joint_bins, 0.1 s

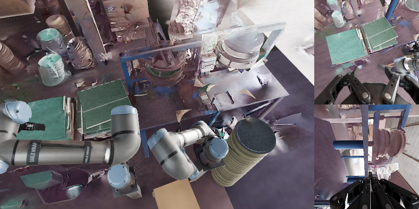R joints 18 -141 -150 -69 40 90, 319 -187 -12, 93 -37 1, 0 0 100, 2. L joints -6 -76 -77 -121 72 102, 247 608 515, 30 -10 -95, -30 -95 0, 88. Camera -231 138 1261, 52 -13 -85, -26 -97 0

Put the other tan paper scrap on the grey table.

119 141 122 121 115 128 0 128 128 128 128 128 128 255
